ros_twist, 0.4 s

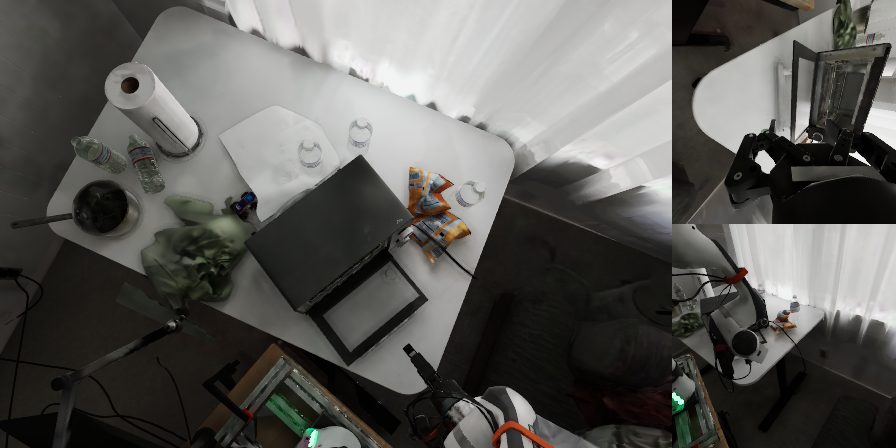R 309 20 110, 15 73 -67, 13 66 74, 87. Camera 308 264 1126, 13 10 -99, 64 -76 0

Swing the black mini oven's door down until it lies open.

twist: {linear: {x: 0.000, y: 0.000, z: 0.000}, angular: {x: 0.00, y: 0.00, z: 0.00}}
gripper: {position: 0.088}
